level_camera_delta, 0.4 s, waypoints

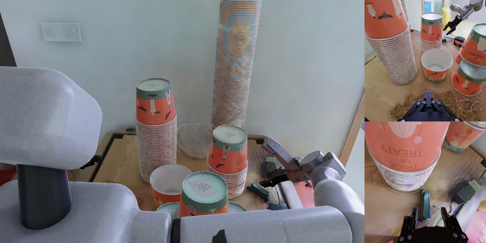R 335 704 781, -32 73 60, 73 -21 65, 50. L -265 550 698, 83 41 38, 42 1 -91, 0. Camera 810, 1 50 87, 100 -1 0

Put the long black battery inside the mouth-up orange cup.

R501515506499503500501 L499498499500500500500
